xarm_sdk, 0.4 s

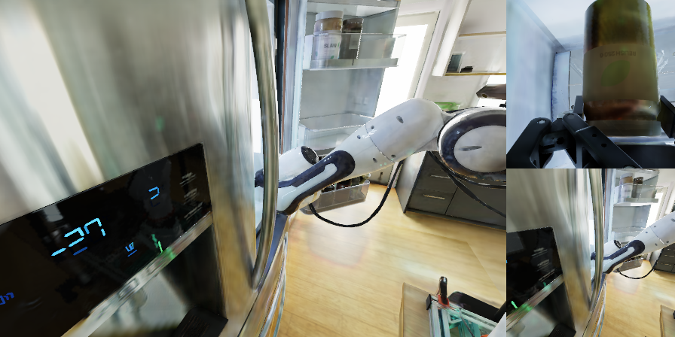R 771 -124 169, 79 -8 -61, 13 99 3, 69. Camera 322 455 607, 52 -74 -43, -82 -57 -3
arm.set_servo_cartesian([771.0, -124.1, 169.3, 176.7, 52.6, 170.0])
arm.set_gripper_position(667)

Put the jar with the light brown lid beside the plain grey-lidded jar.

arm.set_servo_cartesian([786.4, -97.7, 127.5, 180.0, 56.0, 177.6])
arm.set_gripper_position(275)
